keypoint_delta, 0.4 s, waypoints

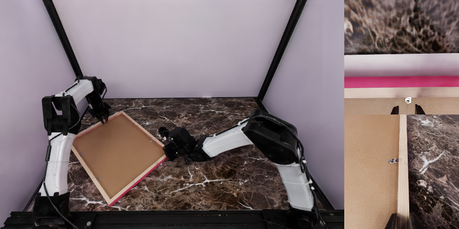R -37 646 490, -56 62 56, 71 0 71, 14. L -386 633 666, 1 100 -1, 68 -1 73, 16. Camera 671, -1 66 75, 100 1 0

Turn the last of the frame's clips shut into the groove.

R499499500512502510493502490 L500456497501497527495502521
